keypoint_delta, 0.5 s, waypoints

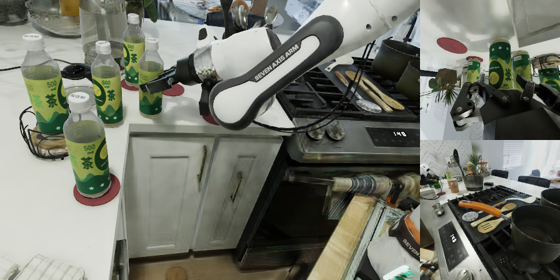R -101 356 646, -76 54 36, -42 1 -91, 88. Camera 461, 10 63 77, 99 -15 0

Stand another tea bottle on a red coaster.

R491501504483499466514497540
